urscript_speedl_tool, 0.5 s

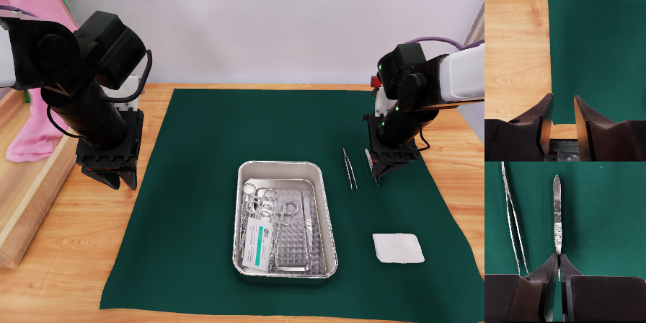R 263 463 440, 4 91 42, 100 -2 -6, 4. L -191 374 338, 0 93 36, 100 1 -2, 25. Camera 494, -1 70 71, 100 1 0

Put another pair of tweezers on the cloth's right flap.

speedl(in_tool([0.001, 0.001, 0.000, 0.00, 0.01, 0.00]), a=5) # right
rq_move(255) # right
speedl(in_tool([0.000, 0.000, 0.000, 0.00, 0.00, 0.00]), a=5) # left
rq_move(177) # left
